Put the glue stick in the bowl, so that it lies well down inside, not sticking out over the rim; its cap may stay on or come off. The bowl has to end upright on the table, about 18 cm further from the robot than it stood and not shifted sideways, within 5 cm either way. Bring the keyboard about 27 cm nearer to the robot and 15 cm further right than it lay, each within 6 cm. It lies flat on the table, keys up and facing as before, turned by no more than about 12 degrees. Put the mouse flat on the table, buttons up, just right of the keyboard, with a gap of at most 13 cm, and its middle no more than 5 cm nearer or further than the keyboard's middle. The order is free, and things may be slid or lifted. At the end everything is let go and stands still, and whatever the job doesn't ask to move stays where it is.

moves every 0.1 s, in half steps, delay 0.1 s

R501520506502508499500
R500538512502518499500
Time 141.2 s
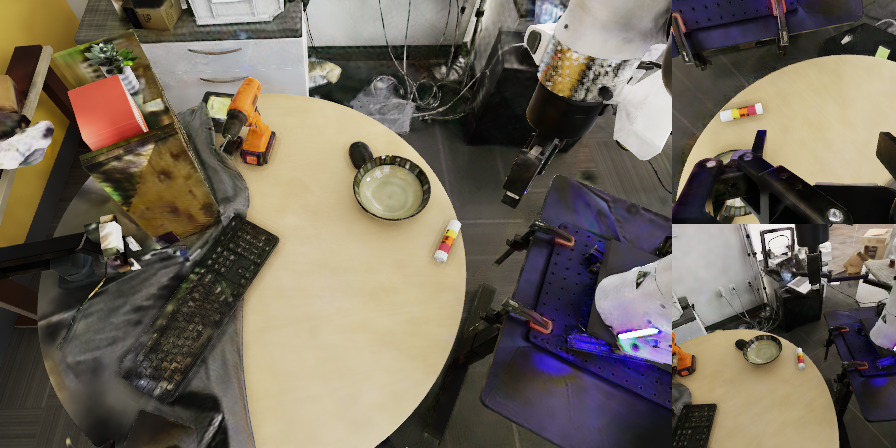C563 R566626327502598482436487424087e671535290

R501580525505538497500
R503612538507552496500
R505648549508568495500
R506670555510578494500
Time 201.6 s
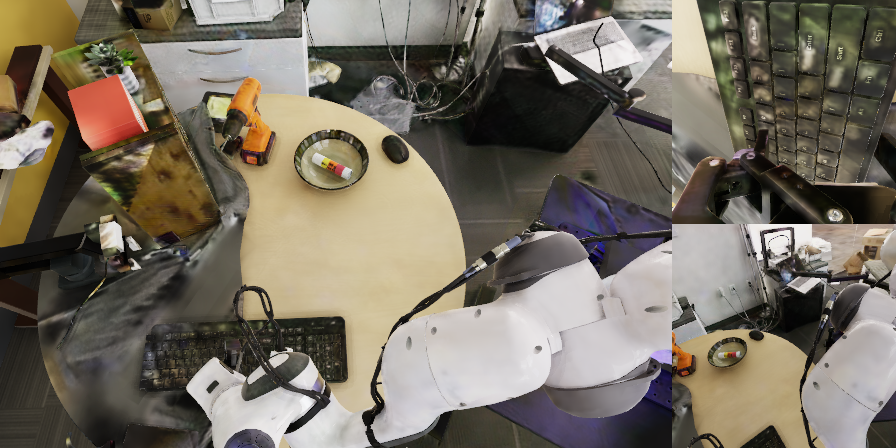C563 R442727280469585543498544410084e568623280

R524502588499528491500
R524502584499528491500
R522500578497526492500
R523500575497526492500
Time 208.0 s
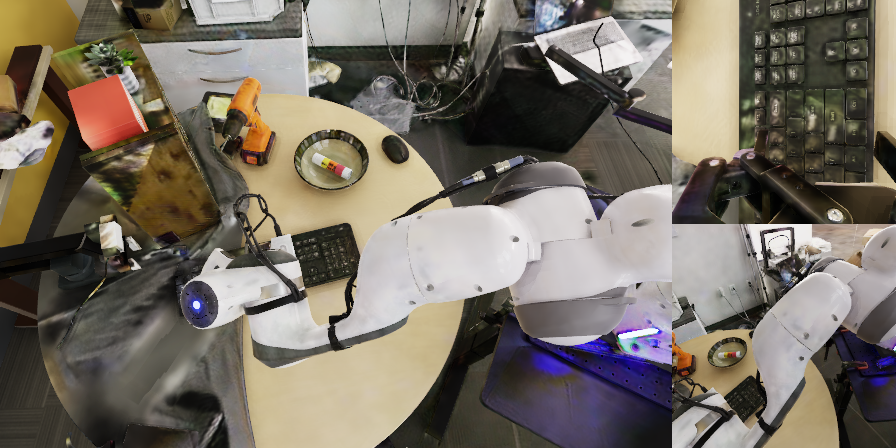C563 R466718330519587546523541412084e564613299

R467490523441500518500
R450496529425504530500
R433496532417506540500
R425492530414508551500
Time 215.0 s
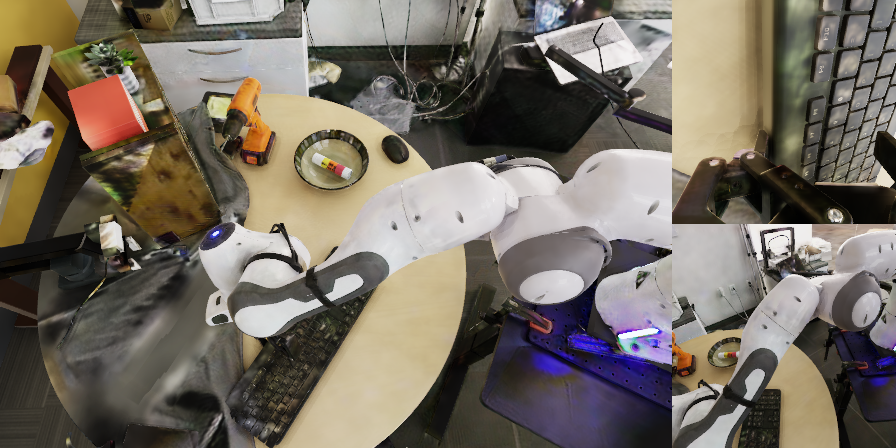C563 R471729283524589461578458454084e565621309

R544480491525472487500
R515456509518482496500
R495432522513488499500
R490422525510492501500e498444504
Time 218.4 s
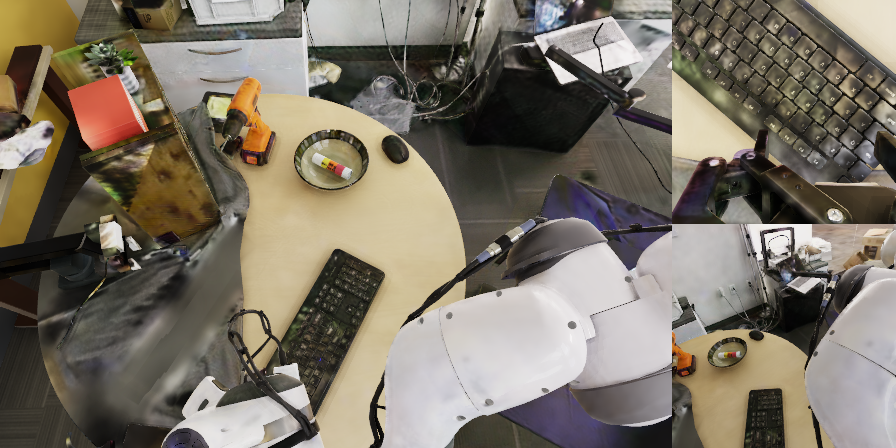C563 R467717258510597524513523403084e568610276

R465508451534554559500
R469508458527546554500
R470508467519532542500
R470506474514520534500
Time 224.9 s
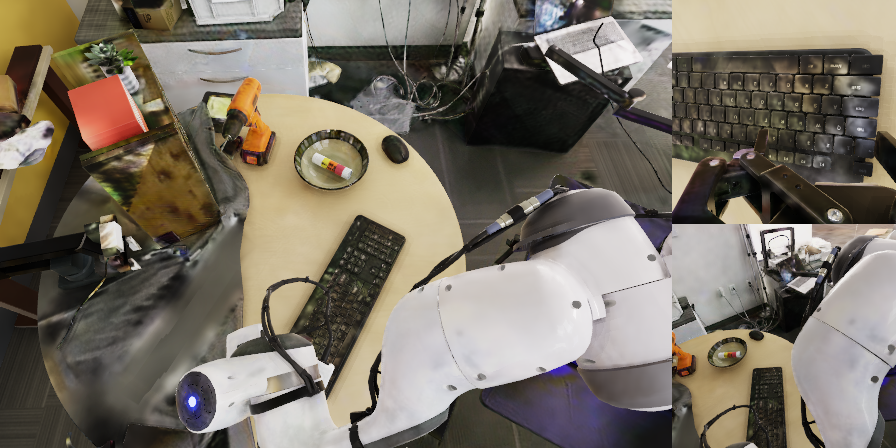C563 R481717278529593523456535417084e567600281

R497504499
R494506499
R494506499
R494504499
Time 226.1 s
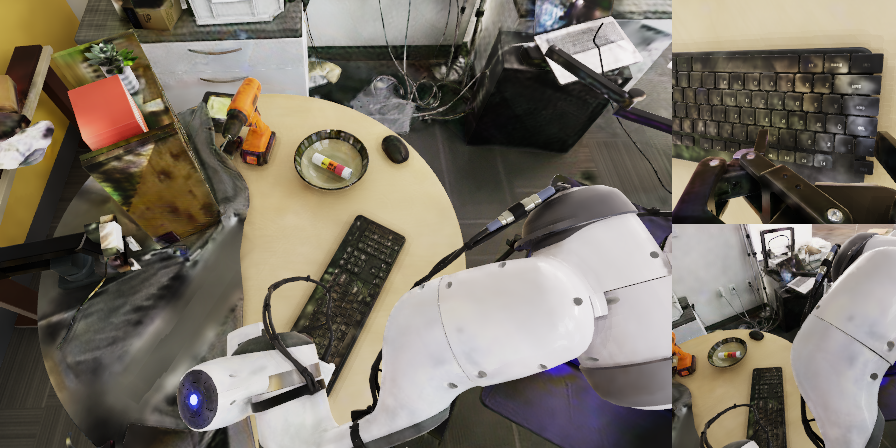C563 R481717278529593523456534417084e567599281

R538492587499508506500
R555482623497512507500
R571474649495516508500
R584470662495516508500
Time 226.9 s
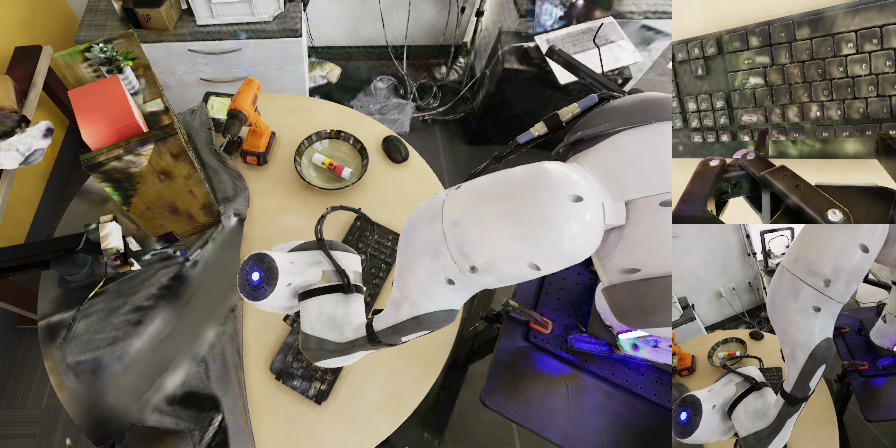C563 R493718316523596518441529424084e570580295

R589472652490518511500
R587472651489518512500
R582472651489518512500
R579474653490518514500
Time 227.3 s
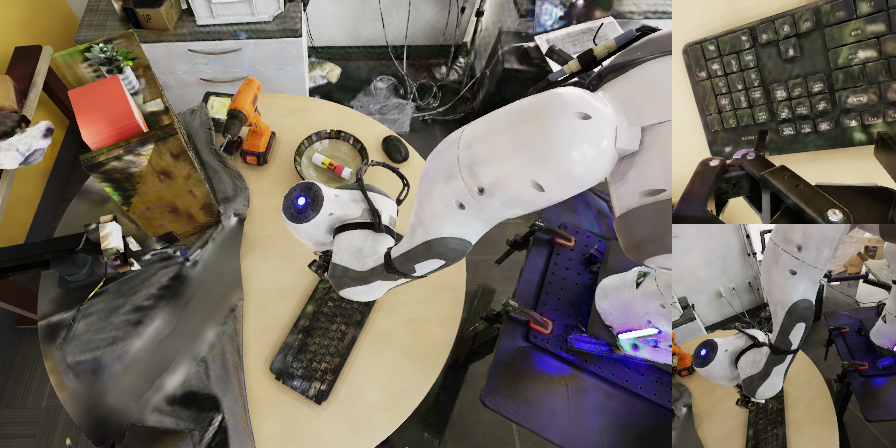C563 R505717341519597514434524429084e574572306

R575474656490518514500
R573474655490518514500
R571476656491518512500
R568476655492518514500
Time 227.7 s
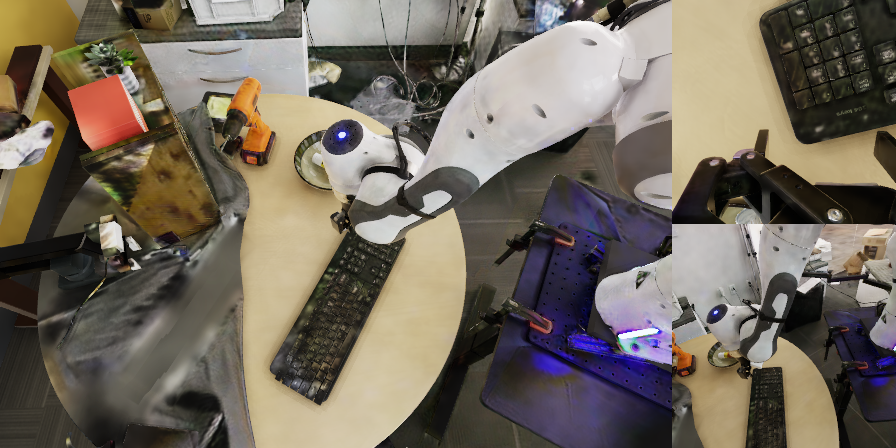C563 R516715365515598509426518435084e578568318

R567478656492518514500
R565478657492518514500
R563480659492518514500
R557480660491518515500
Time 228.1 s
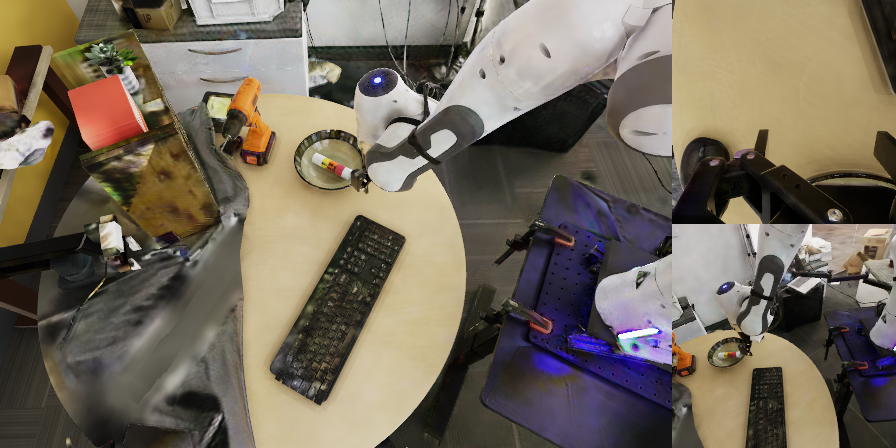C563 R528713390511599506419512443084e584567331

R551482661492516517500e545516592
R541484649491514515500
R535490636492514514500
R522498607492510510500
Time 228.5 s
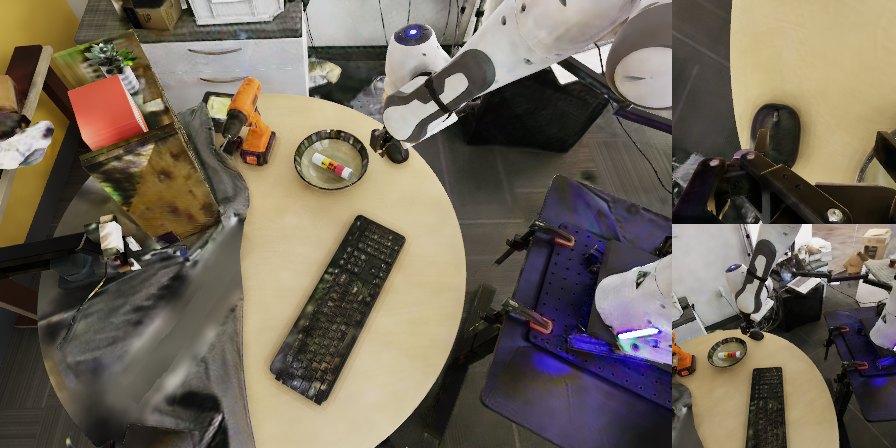C563 R538710413504600504414506450084e590567343

R510504581491508508500
R495508545492504505500
R486508523493502504500
R485508509494500501500
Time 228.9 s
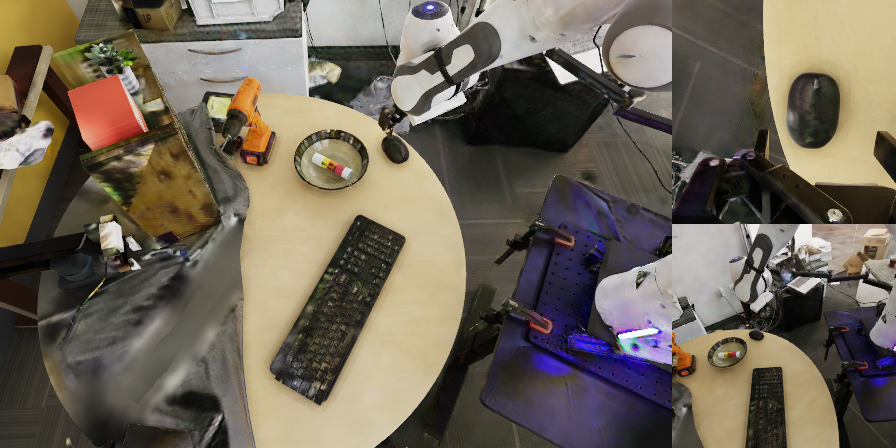C563 R543709425501600503411502454084e594569349

R484506505494498501500
R488504507494500501500
R491504508494500501500
R494502509
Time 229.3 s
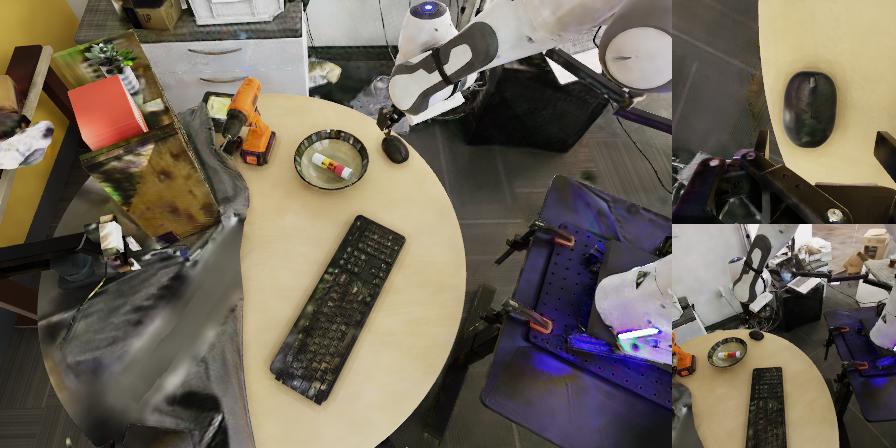C563 R541710425501600502411501454084e594570350

R498502508
R503502508
R503502505
hold
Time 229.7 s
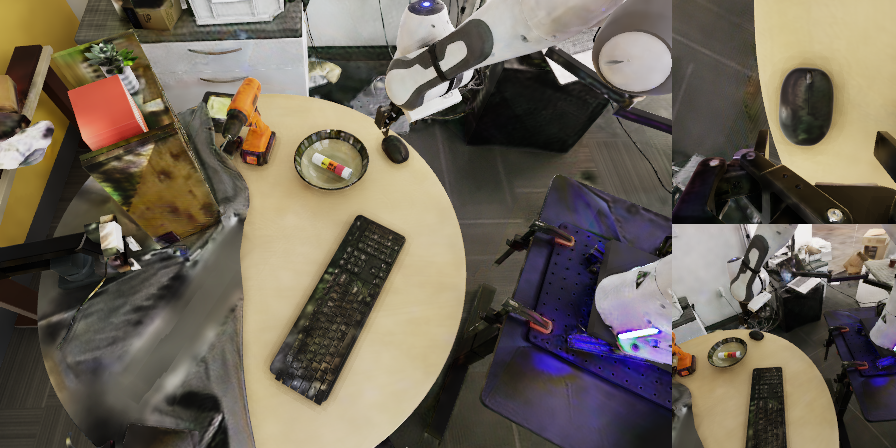C563 R540710426500600500411500454084e593571350

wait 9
R502518499
R502540499
R500570500
R498596504
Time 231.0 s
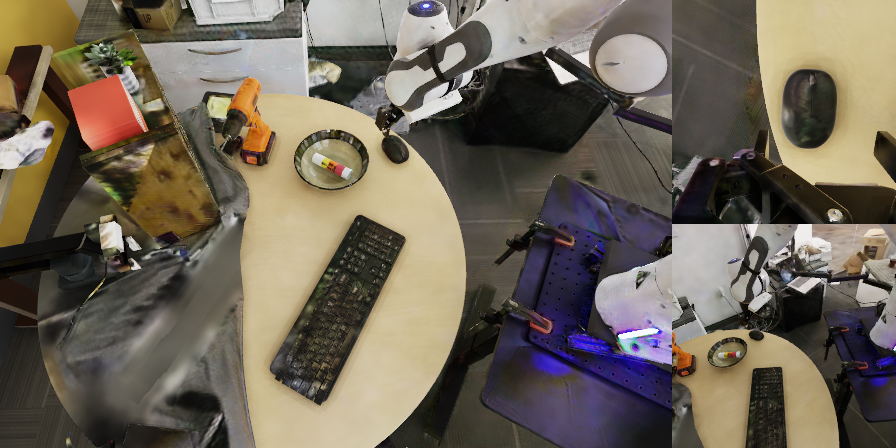C563 R541712426501600499411500454084e592573351

R492598510
R487592513
R483576515503502505500
R482562516503502505500
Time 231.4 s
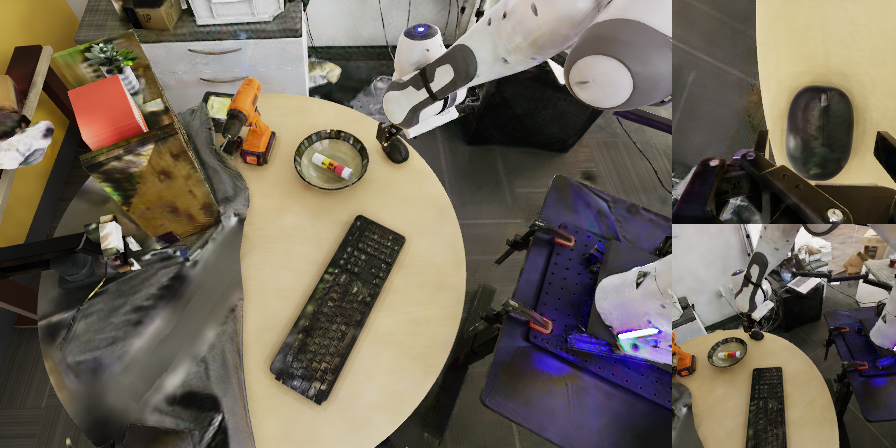C563 R543725424503600499411502454084e590580353

R482544516504502507500
R483532515504502507500
R484522512503502508500
R486514511501502506500
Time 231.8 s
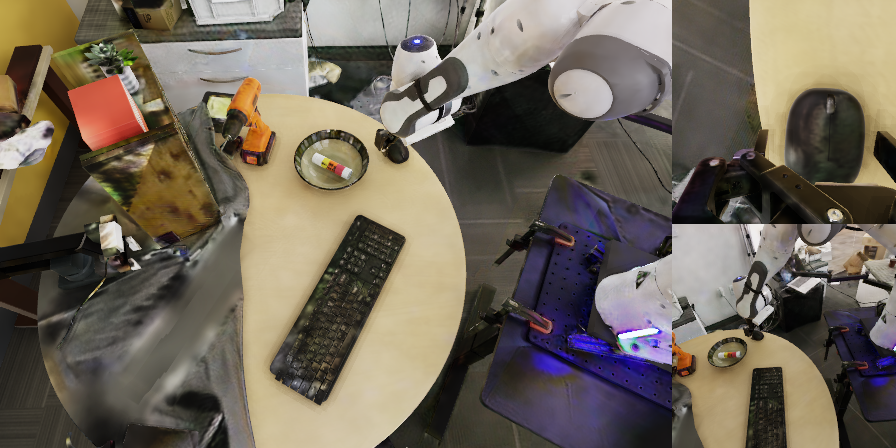C563 R542731425503600499411502454084e588585354

R486512511501502506500
R487510510501500506500
R488510507501500506500
R490510506
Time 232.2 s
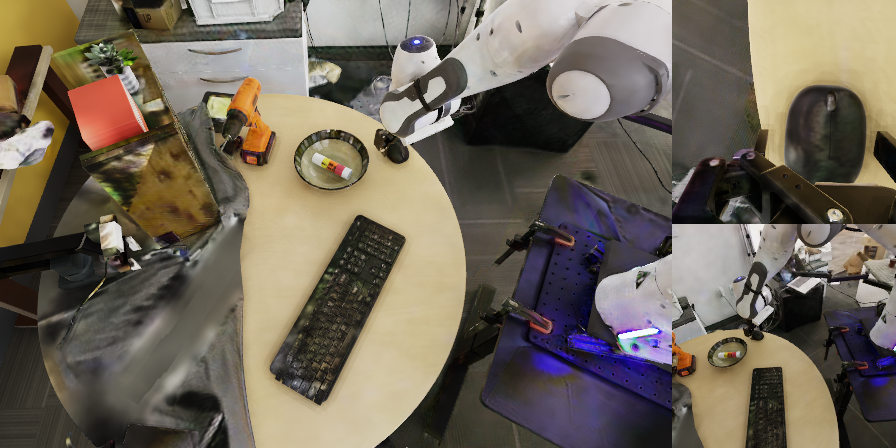C563 R542731426502600499411502455084e588586355

R492510505503500505460
R494508506502500503460
R497504502501500502460
R498500501500500500460
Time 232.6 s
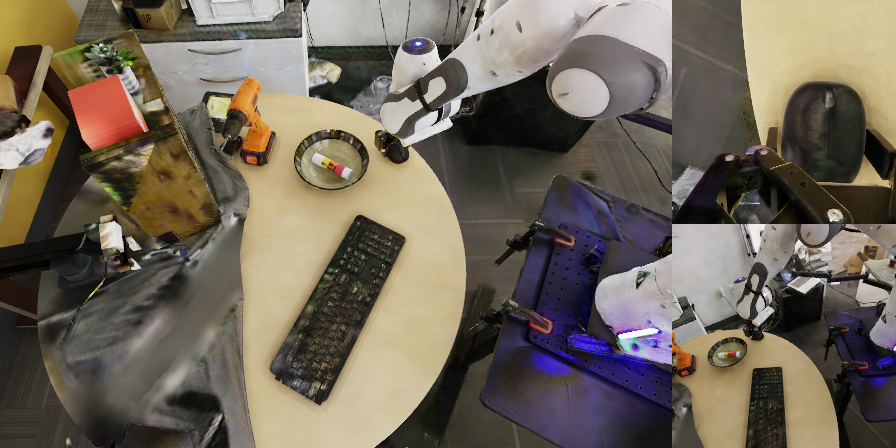C563 R541732426500600500411500455067e589587356

R498498501500500500460
R500498500500500500460
R500498500500500500460
hold
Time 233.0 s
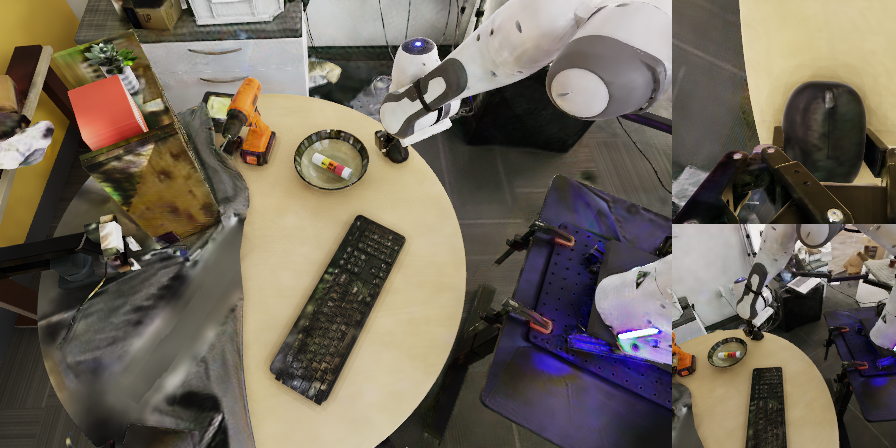C563 R541732426500600500411500455063e589587356

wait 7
R501476497
R500452496
R500438477500494500490
R501428457499486498490
R506440407498466497490
R508456365499450494490
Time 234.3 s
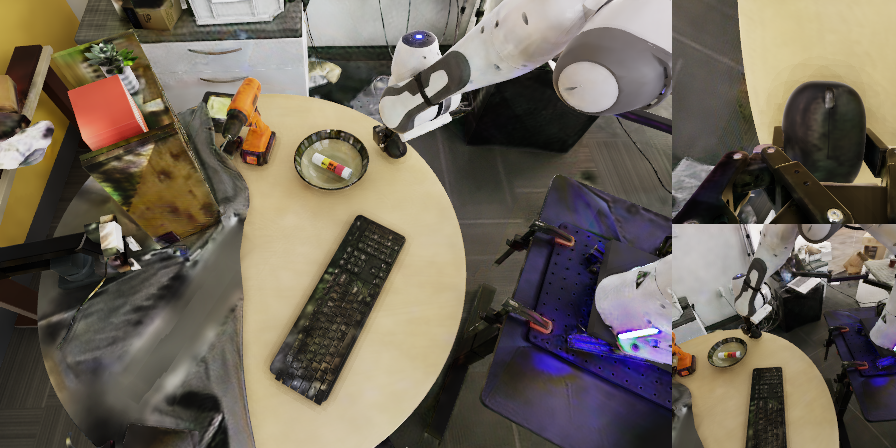C563 R538727426498600501413499452063e590583355

R510470334500436496490
R515476319501430494490
R520478323502430496490
R523476333502434496490
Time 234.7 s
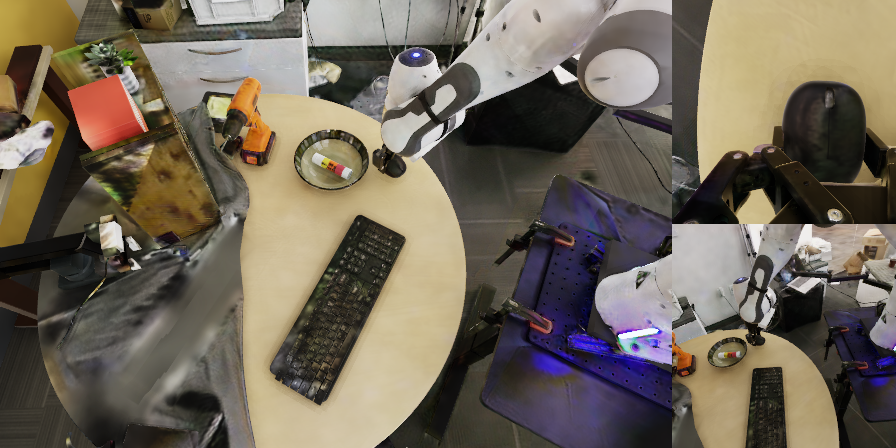C563 R535725405498600499430498428063e589575349

R525480369502448496490
R527486403502460496490
R527502445502474496490
R527518471503486498490
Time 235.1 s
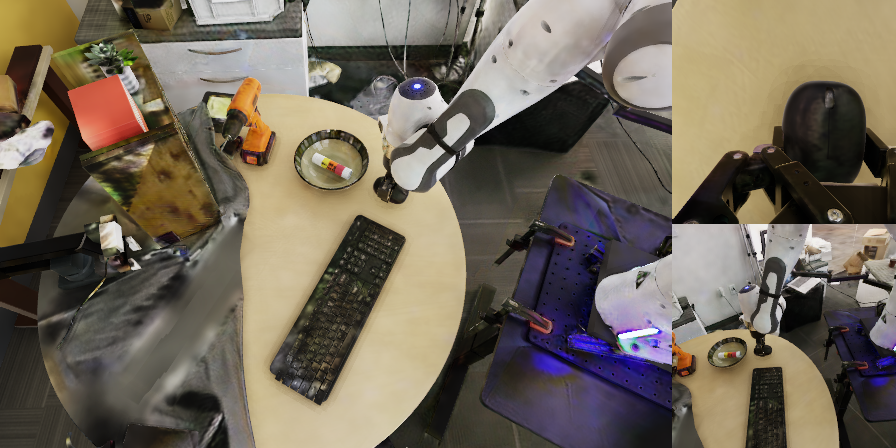C563 R535726387499600499450498413063e589570343

R523528488503492498490
R519536493503494498490
R514534496
R511528498
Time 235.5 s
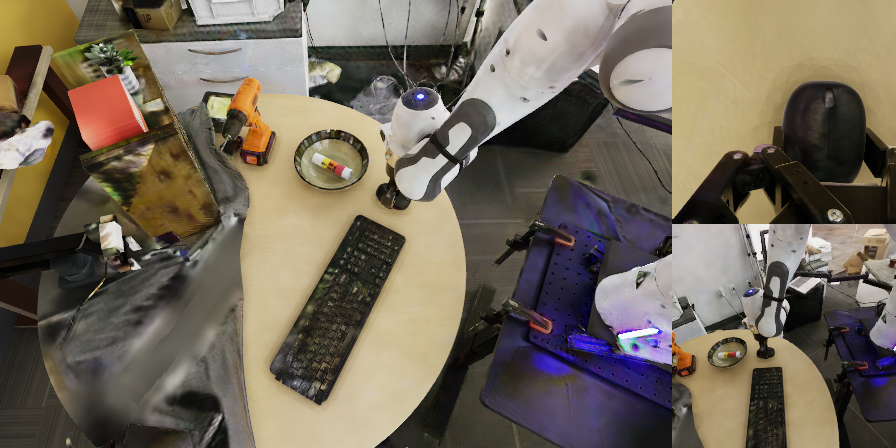C563 R537729384499600499454499411063e588571343

R506518499
R503510501
R501504502502498499525
R502502503502498499525
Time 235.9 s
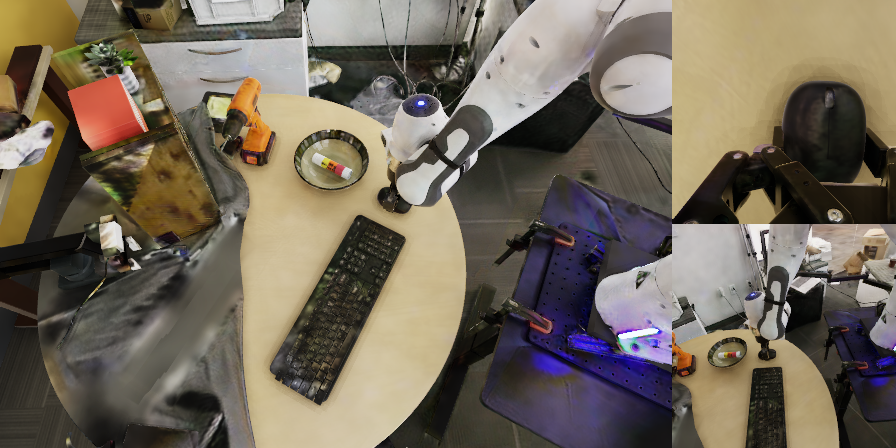C563 R538732384500600499454499411063e587572344

R502502503502498499525
R504502502502498499517
R504504502502500499508
R503504501
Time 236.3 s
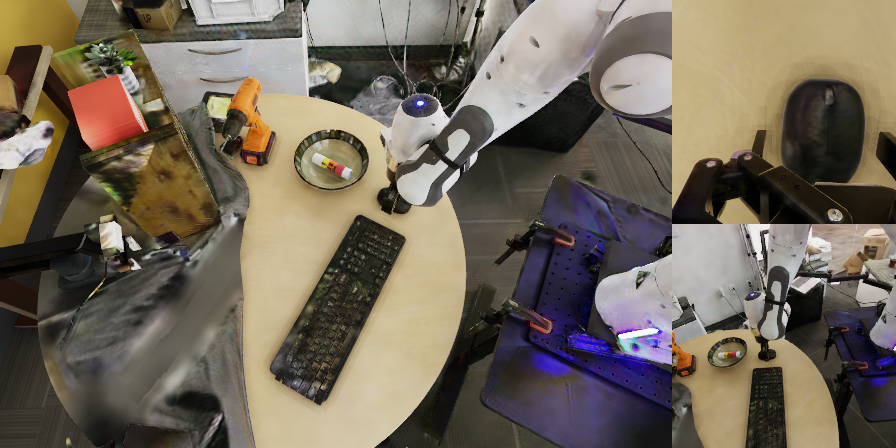C563 R538732384500600500456499410087e587573344

R503504501
hold
hold
hold
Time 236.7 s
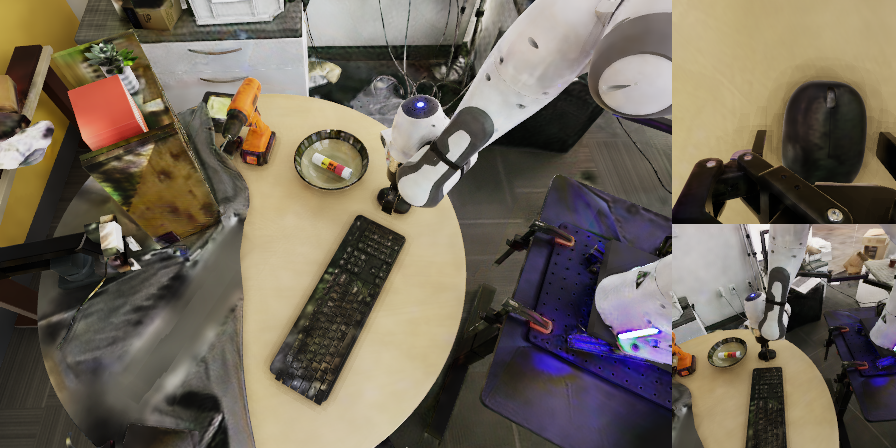C563 R538732384500600500455500411087e587573344

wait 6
R500480500
R500460500
R499424498
R502392496
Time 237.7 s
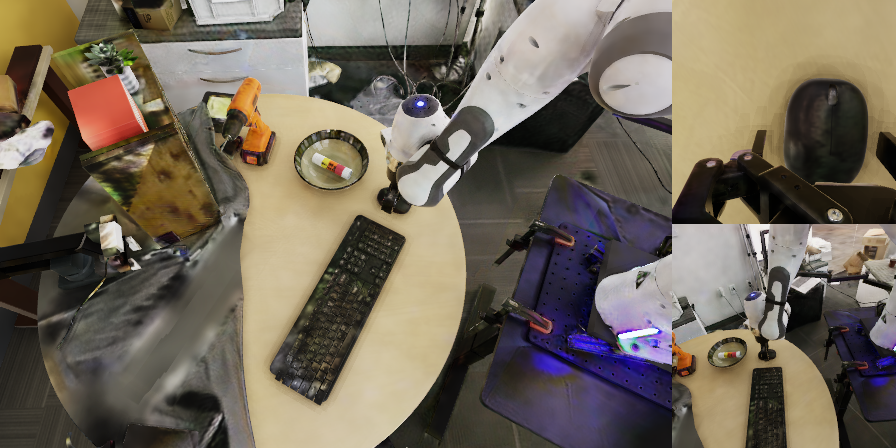C563 R537731385499600501455500411087e588572344

R510372489
R519366481497500495500
R523386476497500495500
R525410473496500493500
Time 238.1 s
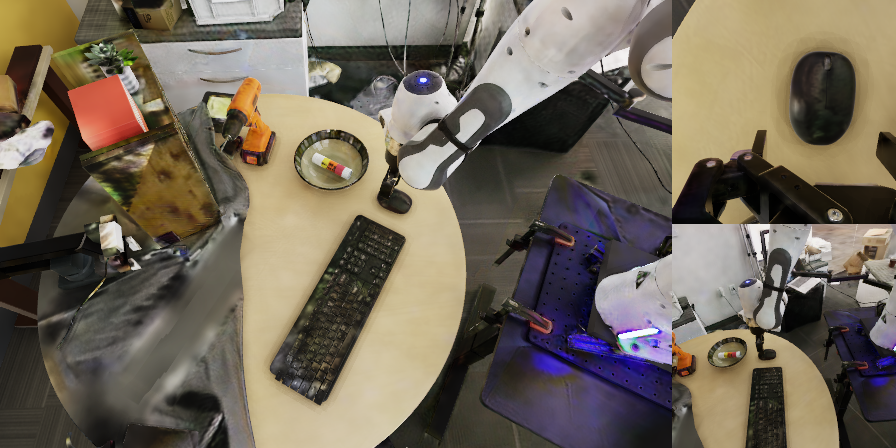C563 R535717388498600502455501411087e592564341

R527444471494500494500
R525468473494500494500
R523482476497500495500
R520486478497500495500
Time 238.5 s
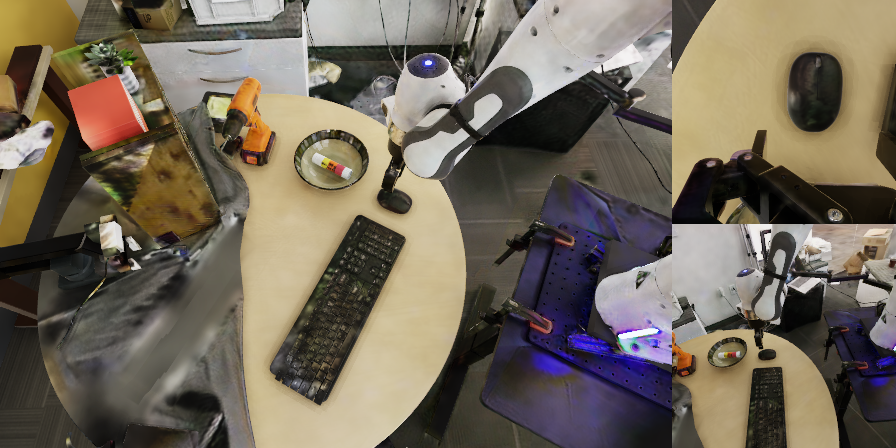C563 R535709387498600502455501411087e595558338

R518486479
R516484481
R514484484
R510486489
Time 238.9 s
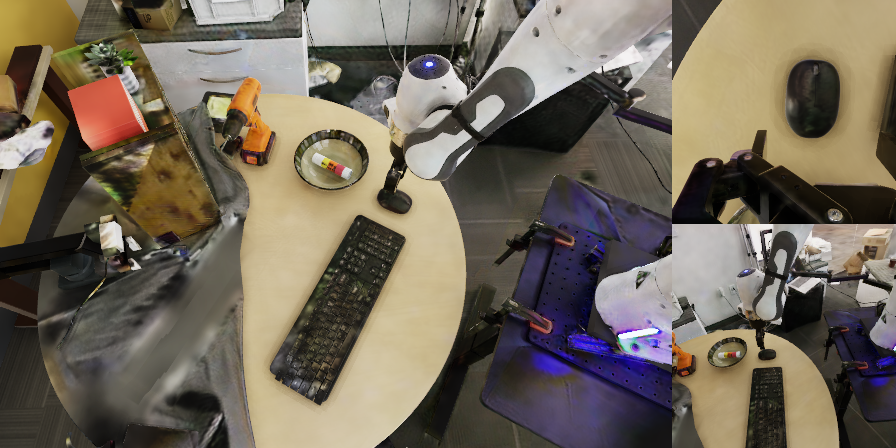C563 R537709385499600501455501411087e596557337

R506490494
R503496498
hold
R498504501
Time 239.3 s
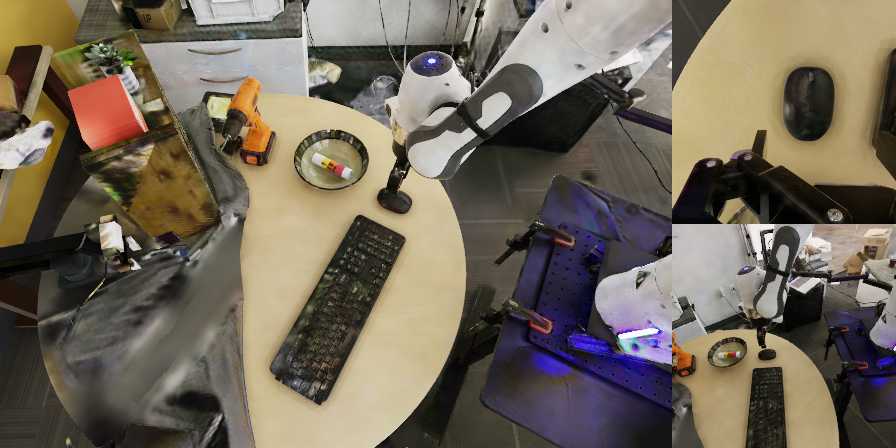C563 R538707384500600500455500411087e597555336

R497506502
R497504502
R497504502
R497504502
R497504502
R497504502
R497504502
R497504502
R497504502
R497504502
R497504502
R497504502
R495504503
R495502503
R495502503
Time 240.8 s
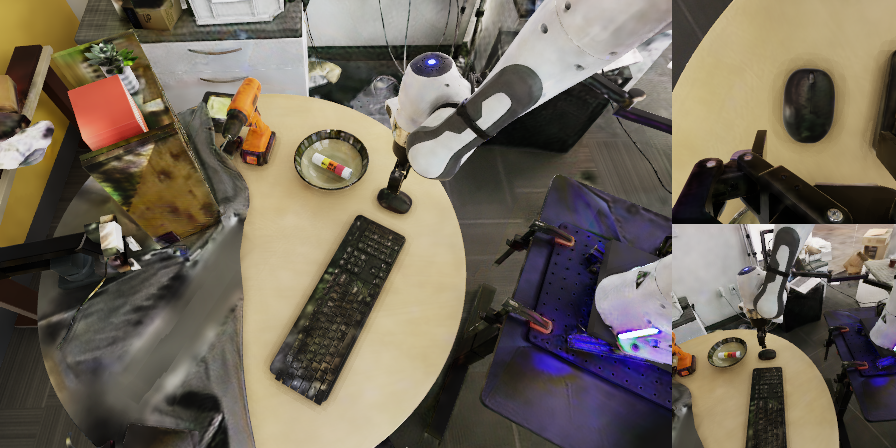C563 R538707384501600500455500411087e597555336

hold
hold
hold
hold
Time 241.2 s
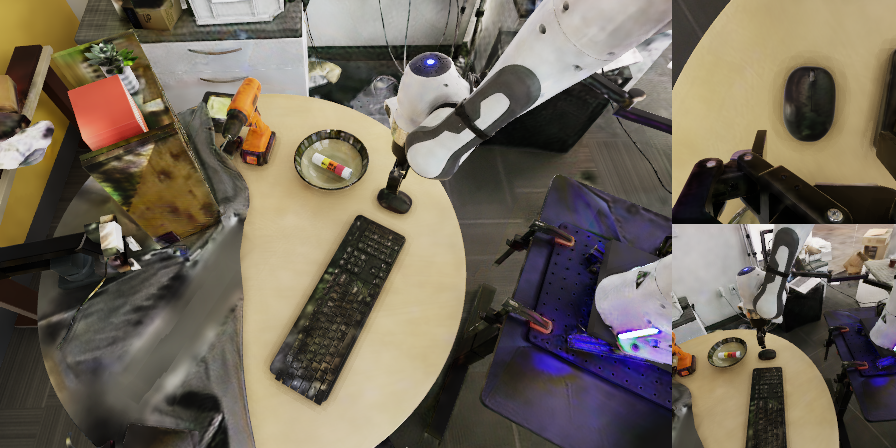C563 R538708384500600500455500411087e597556336

done
